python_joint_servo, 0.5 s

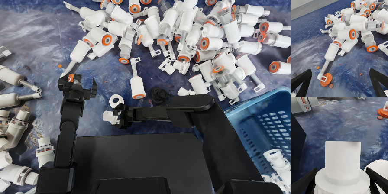R joints -42 9 115 -59 -48 7 -14, 290 108 84, 5 85 -53, 100 -7 -2, 81. L joints -5 -11 -5 104 -6 -2 -32, 435 224 286, 92 0 -39, -12 -95 -29, 99. Camera 162 -11 955, 26 -6 -96, -4 -100 5
right.servo_j([-0.736, 0.155, 2.010, -1.027, -0.830, 0.121, -0.240])
right.gripper.move(0.081)
left.servo_j([-0.088, -0.187, -0.093, 1.817, -0.110, -0.027, -0.553])
left.gripper.move(0.099)

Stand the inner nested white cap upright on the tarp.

right.servo_j([-0.722, 0.126, 1.977, -0.969, -0.764, 0.176, -0.259])
right.gripper.move(0.079)
